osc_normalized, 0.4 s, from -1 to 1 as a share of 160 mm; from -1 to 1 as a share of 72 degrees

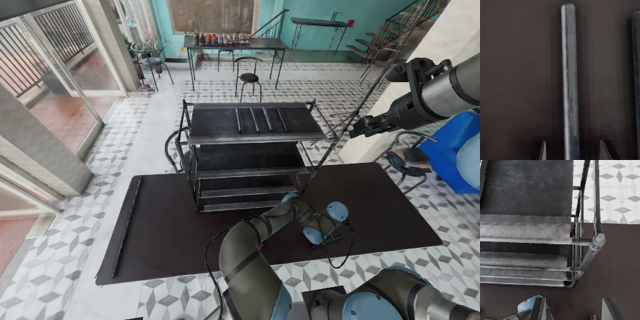R 400 -403 659, 48 1 -88, 3 -100 0, 45. L 328 -540 20, 4 -25 -97, -98 -18 1, 44. Camera 75 1 952, 64 -12 -76, -12 -99 6

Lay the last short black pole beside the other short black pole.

[0.000, 0.000, 0.000, 0.000, 0.000, 0.000, -0.04, -0.055, 0.141, 0.453, 0.000, 0.000, 0.000, -0.01]
